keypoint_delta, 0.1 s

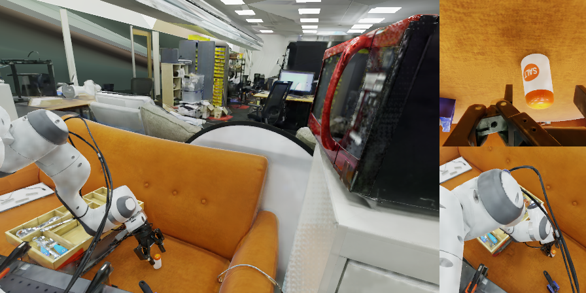R -221 797 711, 53 81 -26, 39 4 92, 68. Camera 838, 2 35 94, 100 -6 0

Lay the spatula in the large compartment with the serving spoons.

R527438476443521500465526499
